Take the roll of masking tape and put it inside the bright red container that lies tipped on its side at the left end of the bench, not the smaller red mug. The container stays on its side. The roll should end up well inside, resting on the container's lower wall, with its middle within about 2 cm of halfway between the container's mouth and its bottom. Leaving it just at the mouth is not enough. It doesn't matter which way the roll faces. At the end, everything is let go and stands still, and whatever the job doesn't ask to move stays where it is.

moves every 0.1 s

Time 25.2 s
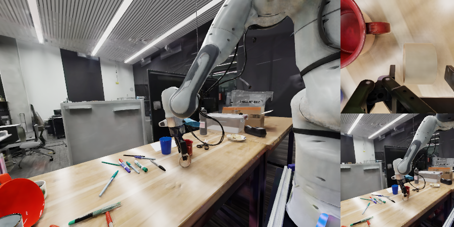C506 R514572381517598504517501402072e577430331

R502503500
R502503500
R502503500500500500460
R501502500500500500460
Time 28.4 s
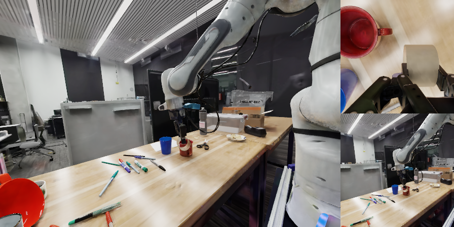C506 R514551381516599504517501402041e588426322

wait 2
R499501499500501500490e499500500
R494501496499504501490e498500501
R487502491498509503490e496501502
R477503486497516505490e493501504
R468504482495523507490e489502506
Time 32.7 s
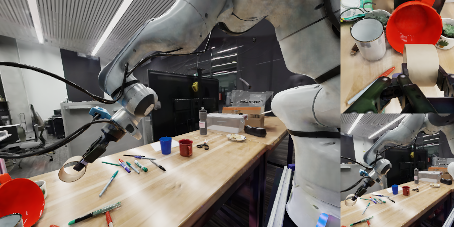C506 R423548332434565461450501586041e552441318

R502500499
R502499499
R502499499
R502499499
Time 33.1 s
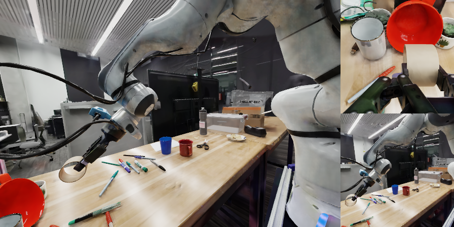C506 R423548332435565461449501586041e552441318

R502499499
R502499499
R502499499
R502499499
R502499499
R502499499
R502499499
R502499499
R502499499
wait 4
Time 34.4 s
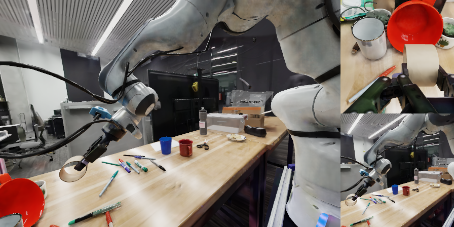C506 R423548332435565461449501586041e552441318

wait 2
R489507496
R479513492500499501490
R468521488500498501490
R457528487
R451532487499499501490
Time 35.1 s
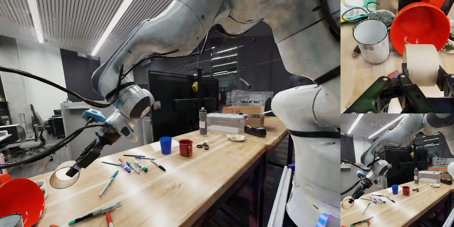C506 R419551328436565459447501585041e548444317

R448535487
R446535486499500501490
R445535486499500501490
R445535484
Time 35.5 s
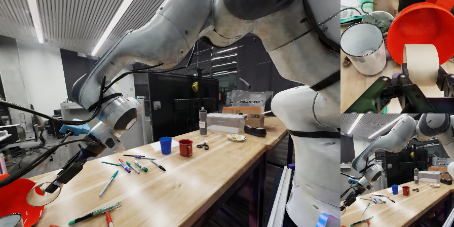C506 R408559323437565458445501584041e539453316

R446536484
R457529489
R463526492
R467522494
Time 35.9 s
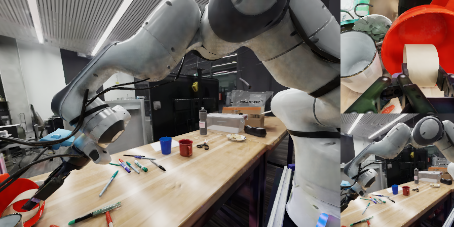C506 R399566318438565457444502583041e532462314

R471519496
R475518497
R479516498
R482515499
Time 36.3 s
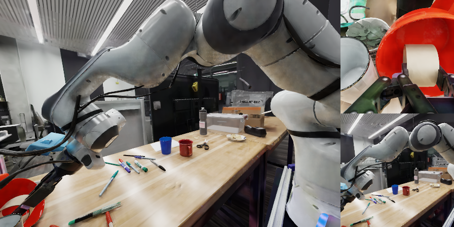C506 R394568316437564456445502583041e529466313

R485513500
R487512501
R489511502501502501525
R490511502501502501525
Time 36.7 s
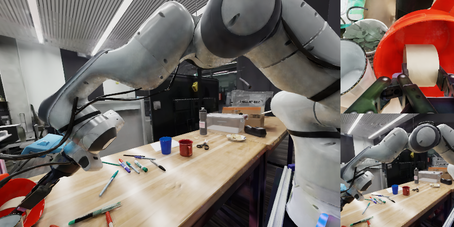C506 R393568316437564456445502583044e528468313

R491511502501502501525
R491511502501501501518
R493510501500501501508
R494507501
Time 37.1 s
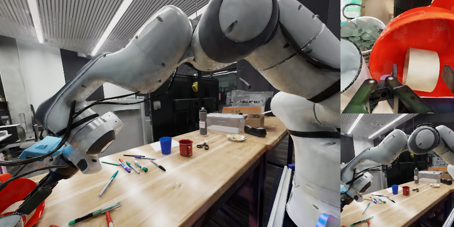C506 R392571316437565457445501584066e527470313

R496503501
R497499501
R499497501
R501496501
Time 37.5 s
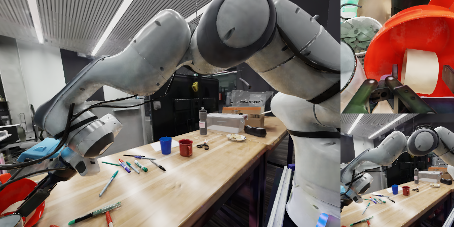C506 R390572316436564458446501584066e526471313

R502498501
R502499500
R505496501
R508494502
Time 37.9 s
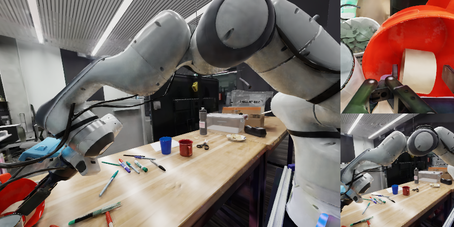C506 R390571317436564458446501584066e526471314

R514488505
R521483508
R532474513
R542467516
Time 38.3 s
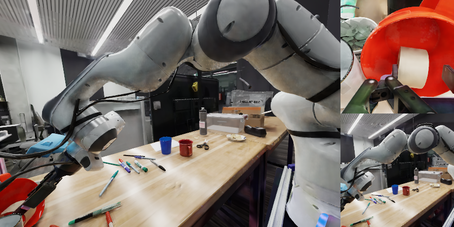C506 R392568320435564459447500585066e528467315

R552459519500499499522
R559455521499498499522
R559458518499498498518
R557462515498497498508
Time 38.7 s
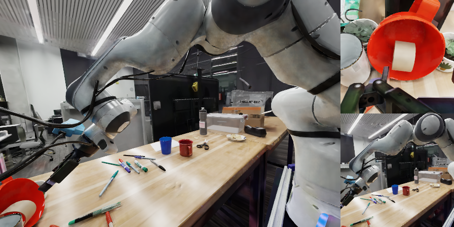C506 R402557328433563460448499586088e536456317

R546476507498497498500
R535487500499496497500
R525496496499496497500
R519500495500496497500
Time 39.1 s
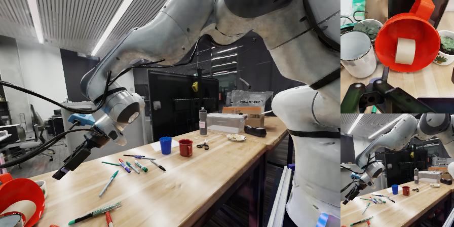C506 R409552330433563460448500586087e542449318

R515501495500497497500
R514500496500497498500
R511498497500497498500
R508497498
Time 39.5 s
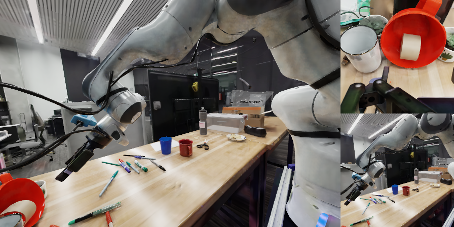C506 R412552328436564458446501584087e543448318

R504497500
hold
hold
R498501500
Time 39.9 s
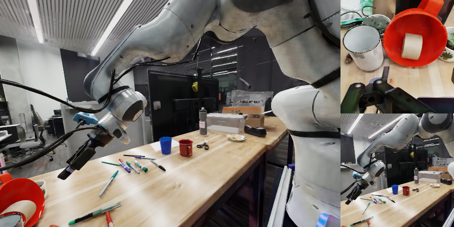C506 R413552328436564457445501584087e544447318

R498502500
R498501500
R498501501
R498501501
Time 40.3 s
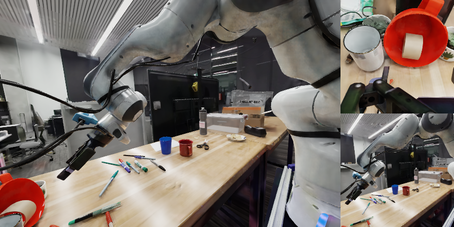C506 R413552328436564457445501584087e544447318

R498501501
R498501501
R498501501
R498501501
R498501501
R498501501
R498501501
R498501501
R498501501
R498501500
R498501500
R498501500
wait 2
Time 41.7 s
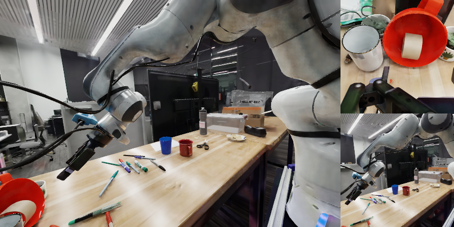C506 R412552328436564457445501584087e543448318

hold
hold
hold
hold
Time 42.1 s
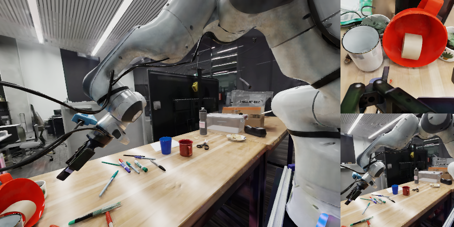C506 R412552328436564457445501584087e543448318

hold
hold
hold
hold
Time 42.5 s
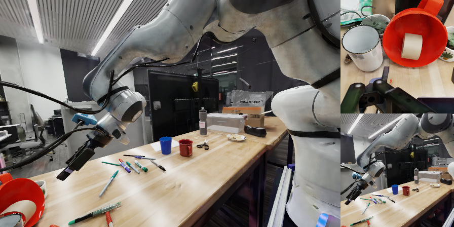C506 R412552328436564457445501584087e543448318

done
